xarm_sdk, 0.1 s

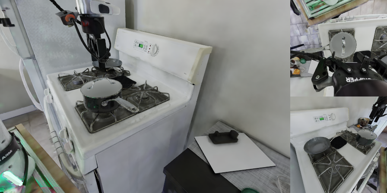R 366 -34 254, -1 0 -100, 33 94 0, 88. Camera 52 -494 445, 69 50 -53, 61 -79 4
arm.set_servo_cartesian([366.4, -34.5, 254.1, -179.9, -0.3, 160.5])
arm.set_gripper_position(850)

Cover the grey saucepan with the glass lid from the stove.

arm.set_servo_cartesian([377.9, -30.1, 299.3, -179.7, -0.5, 161.0])
